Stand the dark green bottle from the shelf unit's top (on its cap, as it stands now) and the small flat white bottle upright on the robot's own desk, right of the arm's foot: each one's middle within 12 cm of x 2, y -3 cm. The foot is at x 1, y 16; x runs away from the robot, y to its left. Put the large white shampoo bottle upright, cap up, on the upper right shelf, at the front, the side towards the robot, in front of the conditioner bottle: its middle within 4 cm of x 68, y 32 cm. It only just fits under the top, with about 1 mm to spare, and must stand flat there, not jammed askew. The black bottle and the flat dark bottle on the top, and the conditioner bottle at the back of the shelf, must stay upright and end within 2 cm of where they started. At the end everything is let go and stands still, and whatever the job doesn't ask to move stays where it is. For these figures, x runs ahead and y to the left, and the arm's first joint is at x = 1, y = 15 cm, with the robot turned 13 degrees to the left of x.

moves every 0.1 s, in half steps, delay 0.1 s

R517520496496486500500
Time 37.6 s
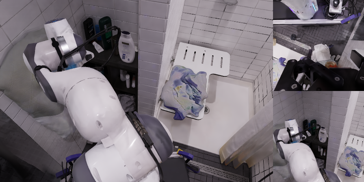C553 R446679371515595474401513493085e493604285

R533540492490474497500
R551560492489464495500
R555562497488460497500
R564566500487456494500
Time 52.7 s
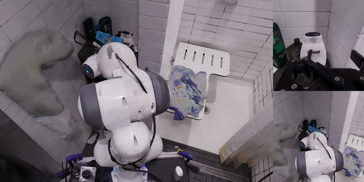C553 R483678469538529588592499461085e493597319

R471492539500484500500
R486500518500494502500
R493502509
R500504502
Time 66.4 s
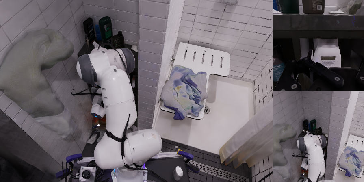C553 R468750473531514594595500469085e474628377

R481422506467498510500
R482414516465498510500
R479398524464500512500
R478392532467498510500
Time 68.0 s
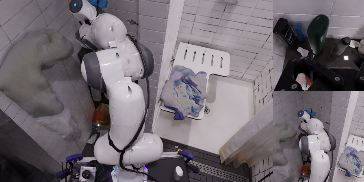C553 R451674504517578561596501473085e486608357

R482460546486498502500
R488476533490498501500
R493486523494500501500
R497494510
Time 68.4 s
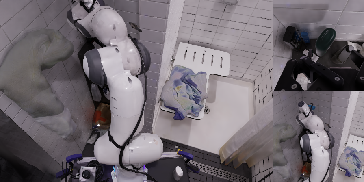C553 R448668511515583555596500473085e485613365

R500496504
R504502500
R504502500
R504502500
R504502500
hold
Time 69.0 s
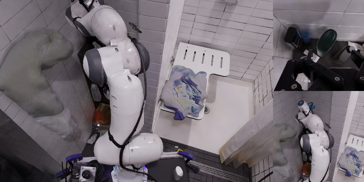C553 R448668511515583554596500473085e484614366

hold
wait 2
R504516513
R505532525
R506544535
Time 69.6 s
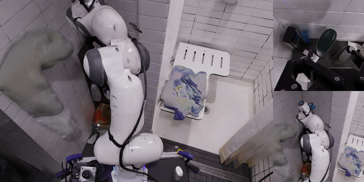C553 R448671513515583554596500474085e484616368

R506542535
R508536531
R508538531
R506536531
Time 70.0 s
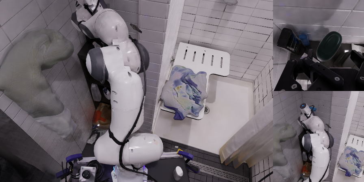C553 R450680519515583554596500474085e484621374

R505532527
R504522521
R504518517
R503512512500500500460
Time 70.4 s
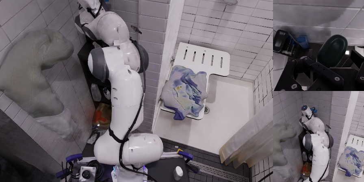C553 R451687524515583554596500474085e484625378

R503508510500500500460
R501502504500500500460
R500500502500500500460
R498498500500500500460
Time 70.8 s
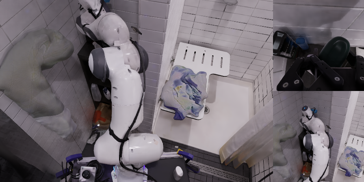C553 R451688525515583554596500474063e484627379

R498500500500500500460
R498500500500500500460
R498500500500500500460
R498480500500500500460
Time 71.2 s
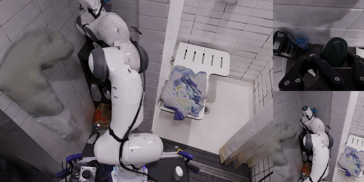C553 R451687525515583554597500474055e484627379

R500458500
R500446500
R502452498
R500480500
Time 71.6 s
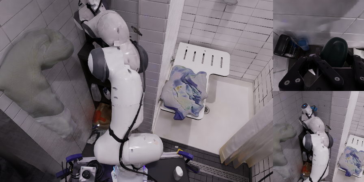C553 R451679525515583554596500474055e484626378

R502494502
hold
R502494502
R502492502
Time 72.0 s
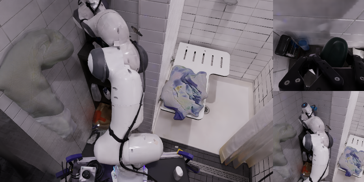C553 R451679525515583553596500474055e484626378

R500496500
hold
hold
hold
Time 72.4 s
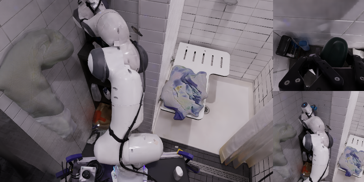C553 R451679525514583554597500474055e484624376

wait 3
R493492473
R487484446
R482478417
R485478409
R494482399
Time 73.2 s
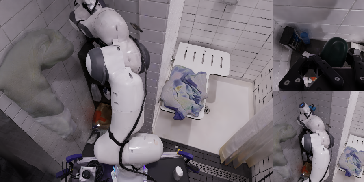C553 R447674510515583554597500474055e485615365

R502482387
R516484383500504500490
R528490389500508500490
R546500407500516500490
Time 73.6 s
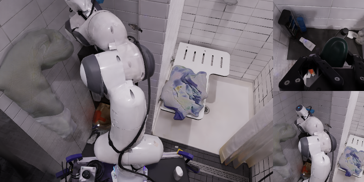C553 R450671487517583553596499471055e487603346

R556504420500524502490
R566510438500536500490
R573514449500544500490
R576516453500550498490
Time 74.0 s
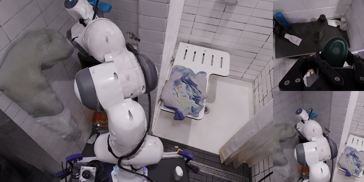C553 R464673472529583547585500447055e487599332

R579518451500552500490
R578516441500552498490
R574516437502552498490
R573518428500552498490
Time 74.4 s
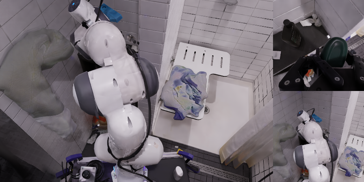C553 R480677460546583532558500418055e487598327

R570518424500552500490
R567518418500552500490
R561518413500552500490
R556520406500552500490
